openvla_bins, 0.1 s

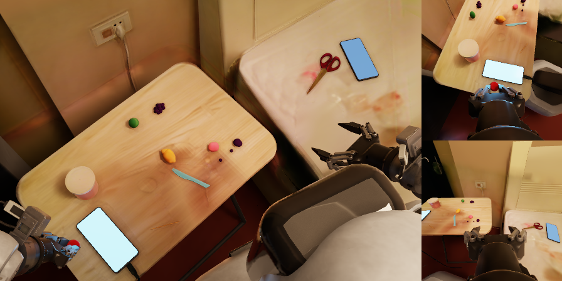R 261 -9 1002, -55 -30 78, 74 -61 29, 90. L -311 239 1010, 19 16 97, 84 48 -24, 23. Camera 1187, 0 -44 -90

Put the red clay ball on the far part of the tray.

128 128 128 128 128 128 255 128 128 128 128 128 128 0
